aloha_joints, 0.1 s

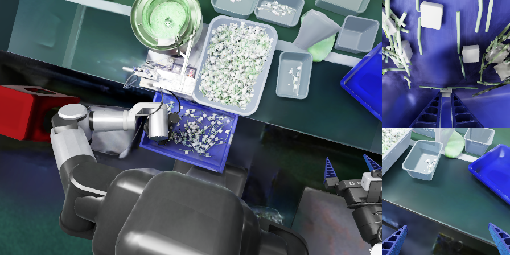R joints 55 -48 -43 -126 -110 45 -146, 243 -418 212, 74 30 -60, 40 -92 2, 103. L joints -31 52 -70 -114 51 91 47, 93 251 -39, -31 21 -93, -48 -88 -3, 14. Camera 240 -38 1000, -5 14 -99, 27 -95 -15
[-0.534, 0.910, -1.228, -1.987, 0.890, 1.580, 0.829, 0.13, 0.953, -0.832, -0.754, -2.194, -1.916, 0.792, -2.545, 1.00]

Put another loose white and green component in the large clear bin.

[-0.541, 0.936, -1.216, -2.040, 0.909, 1.605, 0.817, 0.06, 0.953, -0.832, -0.754, -2.194, -1.916, 0.792, -2.545, 1.00]
